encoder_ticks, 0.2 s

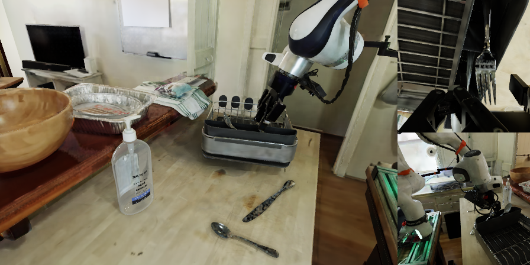R joints -27 -7 19 -152 40 160 -70, 473 -73 181, 31 14 -94, -41 91 0, 54. Camera 384 605 480, 36 -81 -46, -91 -42 3
1736,1971,2260,317,2506,3864,1254,54

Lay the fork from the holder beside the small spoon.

1738,1982,2255,324,2506,3868,1250,12
